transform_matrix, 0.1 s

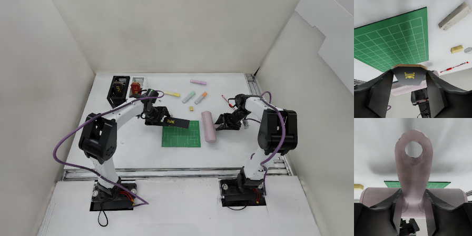R 310 -236 54, -1 34 -94, -100 -1 1, 29. L 344 53 85, 13 -34 -93, 95 -21 21, 49. Camera -110 19 852, 52 -3 -85, -4 -100 0
right matrix: 0.010 -1.000 -0.013 0.310 -0.940 -0.014 0.342 -0.236 -0.342 0.008 -0.940 0.054; gripper: 0.029
left matrix: 0.270 0.953 0.135 0.344 0.917 -0.212 -0.337 0.053 -0.293 0.215 -0.932 0.085; gripper: 0.049

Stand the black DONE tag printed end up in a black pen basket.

right matrix: 0.012 -1.000 -0.013 0.310 -0.940 -0.015 0.342 -0.236 -0.342 0.008 -0.940 0.054; gripper: 0.000
left matrix: 0.416 0.844 0.338 0.378 0.879 -0.278 -0.388 0.061 -0.234 0.458 -0.858 0.148; gripper: 0.039
